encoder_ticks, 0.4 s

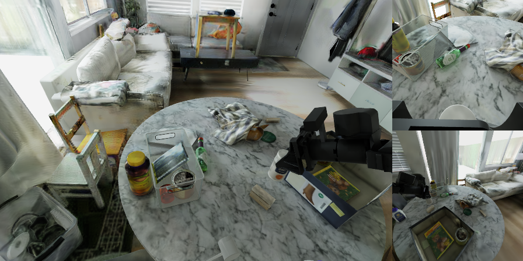R joints -5 84 70 -20 -13 -8, 422 -8 192, 83 14 -55, 17 -99 0, 46. Camera 295 453 604, 59 -51 -63, -61 -79 6
1989,3007,2843,1824,1904,1955,46

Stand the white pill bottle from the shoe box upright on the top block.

2065,3000,2758,1915,2031,2037,38
